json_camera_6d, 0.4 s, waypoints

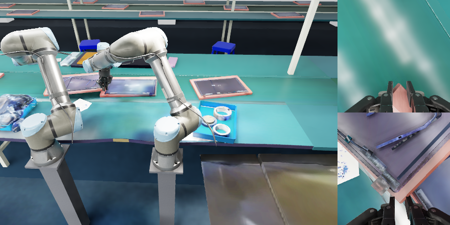R -445 -165 1584, -14 78 61, 56 -45 70, 20. L -893 -280 1732, -16 61 78, 55 -60 58, 26. Camera 881, 0 -81 -59
{"right": {"position": [-0.445, -0.165, 1.584], "rotation": [-0.819, -0.439, 0.369, 0.556, -0.448, 0.700], "gripper": 0.020}, "left": {"position": [-0.893, -0.280, 1.732], "rotation": [-0.821, -0.519, 0.237, 0.548, -0.602, 0.580], "gripper": 0.026}}

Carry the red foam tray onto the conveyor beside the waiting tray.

{"right": {"position": [-0.524, -0.203, 1.635], "rotation": [-0.828, -0.433, 0.357, 0.542, -0.453, 0.707], "gripper": 0.000}, "left": {"position": [-0.962, -0.322, 1.794], "rotation": [-0.830, -0.507, 0.235, 0.537, -0.607, 0.586], "gripper": 0.000}}
